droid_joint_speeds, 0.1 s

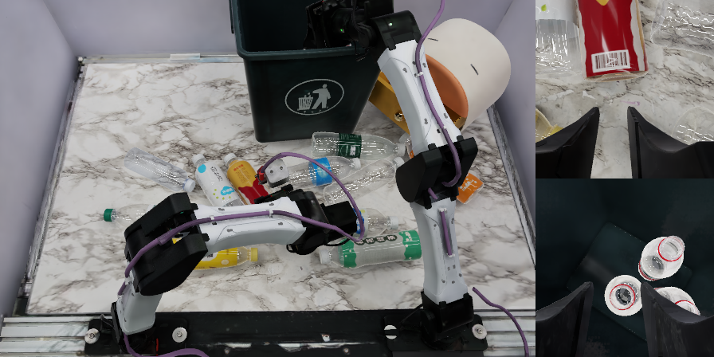R joints 18 136 153 -50 -17 -8, 564 -75 276, 67 54 -52, 60 -80 -5, 46. L joints -69 112 82 -64 -49 -95, 229 19 86, 69 32 -65, 42 -91 0, 28. Camera -168 36 974, 48 0 -87, -1 -100 0

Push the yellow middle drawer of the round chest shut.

[0.00, -0.14, -0.07, 0.34, 0.02, 0.04, 0.49, 0.07, 0.12, -0.29, 0.49, -0.01, 0.10, 0.69]
